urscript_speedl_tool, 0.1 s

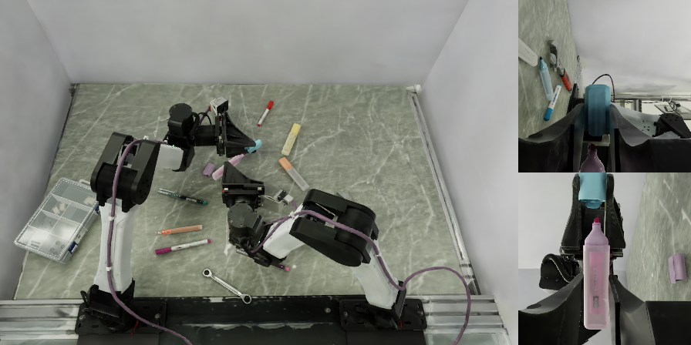R -50 822 511, 2 1 100, 2 100 -1, 23. L -1 817 585, 100 1 8, 1 -100 0, 23. Camera 950, 2 85 52, 100 -3 0

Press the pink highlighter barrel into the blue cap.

speedl(in_tool([0.000, 0.000, 0.000, 0.00, 0.00, 0.00]), a=5) # right
rq_move(255) # right
speedl(in_tool([0.001, -0.016, 0.006, 0.00, 0.00, 0.00]), a=5) # left
rq_move(255) # left
